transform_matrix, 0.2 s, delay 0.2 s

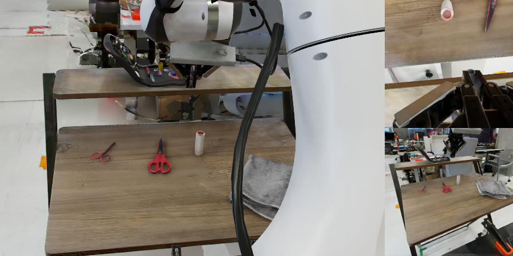R 754 90 183, 31 1 -95, 4 100 2, 11. Camera -254 204 704, 83 -10 -54, -9 -99 5
matrix: -0.949 0.039 0.312 0.754 0.044 0.999 0.010 0.090 -0.311 0.023 -0.950 0.183; gripper: 0.011

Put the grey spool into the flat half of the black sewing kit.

matrix: -0.957 -0.033 0.287 0.800 -0.032 0.999 0.009 0.123 -0.287 -0.001 -0.958 0.197; gripper: 0.000
